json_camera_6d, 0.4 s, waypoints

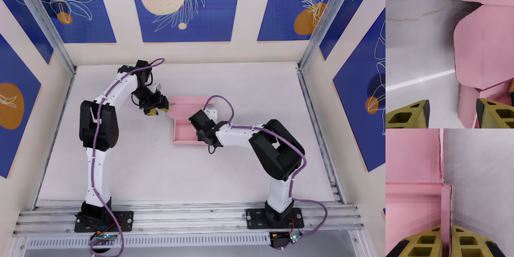R 68 9 1077, 3 -11 99, 100 0 -3, 6. L -134 -72 1066, 44 48 76, 90 -26 -36, 45. Camera 955, 0 -51 -86
{"right": {"position": [0.068, 0.009, 1.077], "rotation": [-0.007, -0.994, -0.108, 1.000, -0.004, -0.027], "gripper": 0.006}, "left": {"position": [-0.134, -0.072, 1.066], "rotation": [-0.023, -0.837, 0.547, 0.896, -0.259, -0.360], "gripper": 0.045}}

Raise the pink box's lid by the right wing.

{"right": {"position": [0.068, 0.009, 1.077], "rotation": [-0.007, -0.994, -0.108, 1.000, -0.004, -0.027], "gripper": 0.000}, "left": {"position": [-0.134, -0.084, 1.095], "rotation": [0.014, -0.773, 0.634, 0.722, -0.431, -0.542], "gripper": 0.047}}
